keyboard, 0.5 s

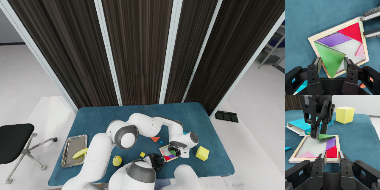R 161 1065 292, 88 35 32, 34 0 -94, 26. L 246 1055 365, -23 97 11, -97 -23 0, 46. Camera 1090, -1 72 69, 100 1 0

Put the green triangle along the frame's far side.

R> x1 L> a7 r13 w1 i3 q13 l4 x21
